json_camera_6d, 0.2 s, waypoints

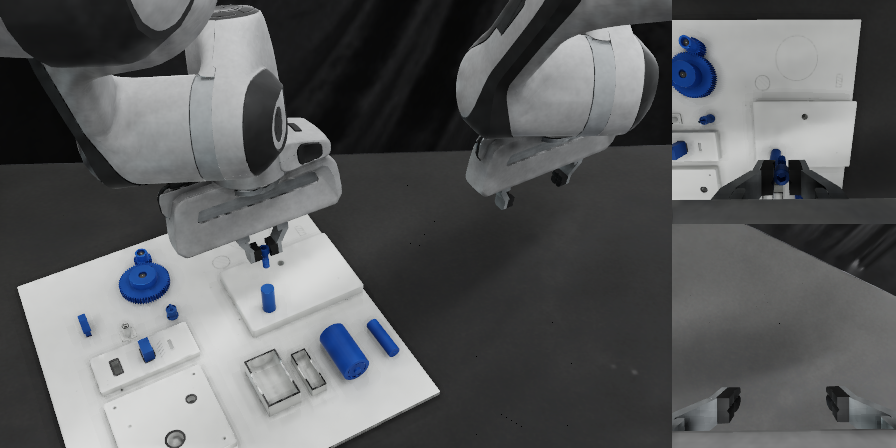R 247 -46 906, 0 71 70, 88 -33 34, 76. L -85 28 848, 8 81 59, 88 -33 34, 11. Camera 706, 0 -71 -70
{"right": {"position": [0.247, -0.046, 0.906], "rotation": [-0.478, -0.616, 0.626, 0.879, -0.335, 0.341], "gripper": 0.076}, "left": {"position": [-0.085, 0.028, 0.848], "rotation": [-0.473, -0.489, 0.733, 0.878, -0.335, 0.343], "gripper": 0.011}}

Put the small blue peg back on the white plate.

{"right": {"position": [0.247, -0.047, 0.906], "rotation": [-0.487, -0.613, 0.622, 0.873, -0.340, 0.349], "gripper": 0.078}, "left": {"position": [-0.070, 0.015, 0.882], "rotation": [-0.475, -0.513, 0.715, 0.878, -0.334, 0.344], "gripper": 0.007}}
